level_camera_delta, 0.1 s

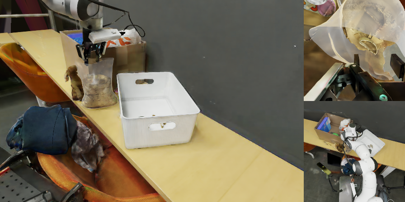R -266 329 840, -16 98 15, -68 0 -73, 55. Camera 549, 2 54 84, 100 -5 0

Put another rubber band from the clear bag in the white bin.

R497522503499501500501
